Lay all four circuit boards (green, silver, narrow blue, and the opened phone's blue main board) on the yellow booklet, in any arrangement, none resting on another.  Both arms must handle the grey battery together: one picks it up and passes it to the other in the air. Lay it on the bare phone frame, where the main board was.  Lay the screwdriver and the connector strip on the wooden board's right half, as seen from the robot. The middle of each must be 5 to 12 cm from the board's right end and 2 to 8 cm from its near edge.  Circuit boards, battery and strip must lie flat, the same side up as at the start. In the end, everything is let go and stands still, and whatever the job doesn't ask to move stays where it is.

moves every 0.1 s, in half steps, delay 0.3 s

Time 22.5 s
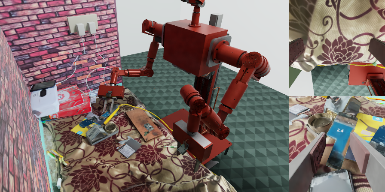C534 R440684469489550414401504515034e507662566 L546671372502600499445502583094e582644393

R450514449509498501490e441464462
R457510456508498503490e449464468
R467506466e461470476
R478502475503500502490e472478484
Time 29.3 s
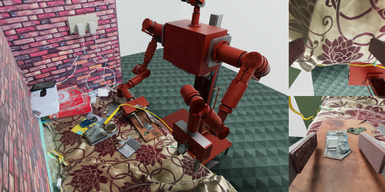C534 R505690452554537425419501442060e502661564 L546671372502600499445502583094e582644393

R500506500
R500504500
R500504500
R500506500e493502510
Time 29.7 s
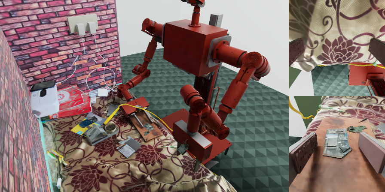C534 R505691452554537425418501442060e502662564 L546671372502600499445502583094e582644393

R500506500e491502510
R500506500
R498506499
R500500500
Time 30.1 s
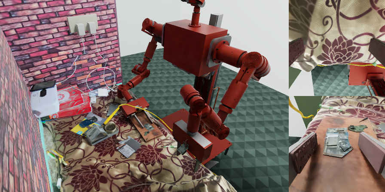C534 R505691452554537424419500442060e502662565 L546671372502600499445502583094e582644393

hold
hold
hold
R500500500
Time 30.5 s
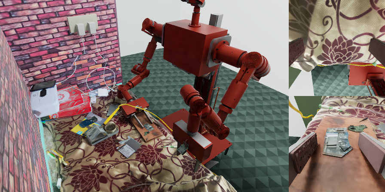C534 R505691451554537424419500442060e501662565 L546671372502600499445502583094e582644393

R500496500
R500498500500500500468
R500500500498500499468
R500498500500500500484
R500498500500500500488
R500500500500500500488
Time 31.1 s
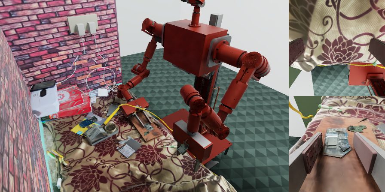C534 R505691451554537424418500442042e501662565 L546671372502600499445502583094e582644393

R500500500500500500488
R500488500
R500476500
R488456499500506500490
R475440498500512500490
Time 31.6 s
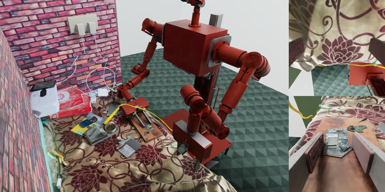C534 R505691451554537424418500442041e501662565 L546671372502600499445502583094e582644393

R484466499499506502490
R497494501
hold
hold
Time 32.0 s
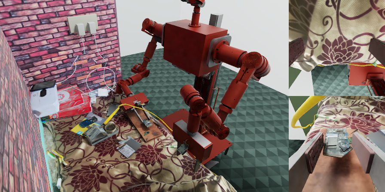C534 R502682451550537422416500446041e501662566 L546671372502600499445502583094e582644393

hold
R488500497502506501490e505502503
R454502493503524502490e518506512
R410502494503546507490e535512524
R370496506503562509490e546514531
R342484531502572511490e550514536
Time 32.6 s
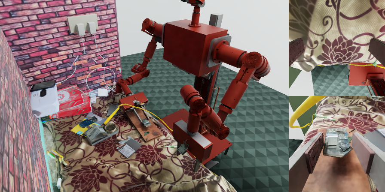C534 R499682451546538420413500450041e502662567 L546671372502600499445502583094e582644393

R328468558497574512490e552512537
R340462576494568513490e549508535
R375462575494554513490e540504527
R426474552494532508490e525502517
